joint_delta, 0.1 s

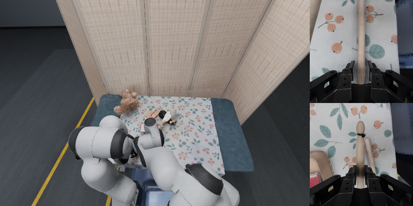R joints -36 -31 86 -147 42 134 75, 297 51 136, 0 -4 -100, -97 24 -1, 15. L joints -23 2 17 -169 -78 152 114, 267 180 32, 0 -45 -89, -100 1 -1, 24. Camera -118 16 1150, 63 3 -78, 1 -100 -2

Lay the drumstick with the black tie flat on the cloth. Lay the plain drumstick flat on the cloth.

R503502498499502498498486 L497511500502492515506516
